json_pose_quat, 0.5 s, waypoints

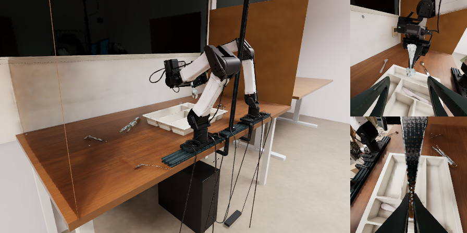R 297 -36 213, -16 82 -56, 98 18 -1, 7. L 264 75 262, 38 -92 -11, -91 -40 11, 61. Camera -530 913 428, 69 -66 -31, -69 -72 0
{"right": {"position": [0.297, -0.036, 0.213], "rotation": [0.364, -0.566, -0.677, -0.299], "gripper": 0.007}, "left": {"position": [0.264, 0.075, 0.262], "rotation": [0.399, 0.642, -0.379, 0.534], "gripper": 0.061}}

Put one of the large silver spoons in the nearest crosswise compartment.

{"right": {"position": [0.267, 0.002, 0.252], "rotation": [0.430, -0.528, -0.639, -0.356], "gripper": 0.000}, "left": {"position": [0.249, 0.084, 0.270], "rotation": [0.455, 0.550, -0.426, 0.555], "gripper": 0.062}}
